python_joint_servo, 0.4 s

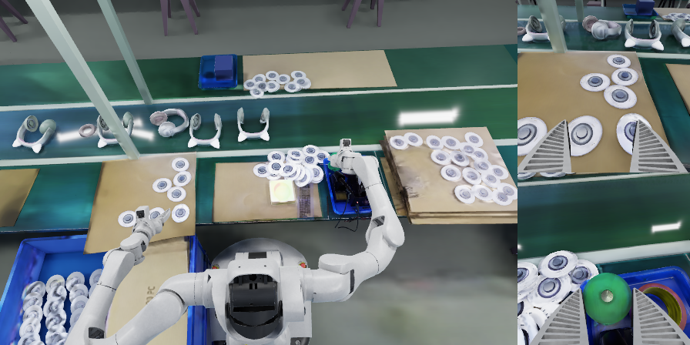R joints -31 -55 -28 -85 92 -59 -38, 691 -407 110, 60 -7 -79, -12 -99 0, 68. L joints 135 52 -51 -136 -81 38 22, 421 445 122, 74 5 -67, 7 -100 1, 95. Camera -194 -31 1414, 53 1 -85, -2 -100 -3
right.servo_j([-0.549, -0.968, -0.494, -1.482, 1.605, -1.038, -0.670])
right.gripper.move(0.068)
left.servo_j([2.359, 0.908, -0.889, -2.375, -1.410, 0.657, 0.383])
left.gripper.move(0.095)

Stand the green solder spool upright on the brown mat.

right.servo_j([-0.495, -0.975, -0.447, -1.521, 1.726, -1.120, -0.794])
right.gripper.move(0.064)
left.servo_j([2.368, 0.907, -0.832, -2.441, -1.334, 0.600, 0.330])
left.gripper.move(0.088)
